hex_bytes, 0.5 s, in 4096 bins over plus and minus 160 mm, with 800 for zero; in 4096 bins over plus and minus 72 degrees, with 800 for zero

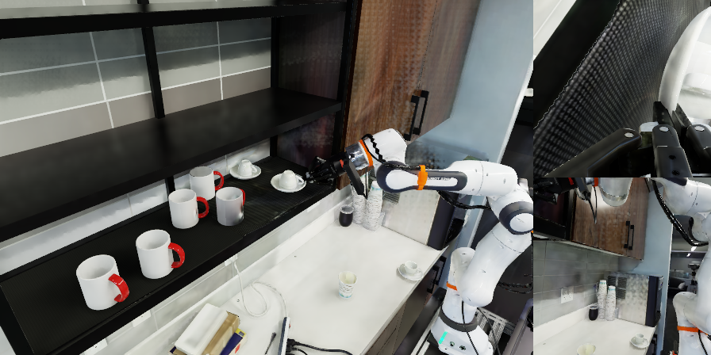R 133 592 1067, -87 49 4, -49 -86 -14, 5. Camera 1307, 0 48 88, 100 0 0

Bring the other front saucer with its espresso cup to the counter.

8D56DB5787EF8457D5FF4
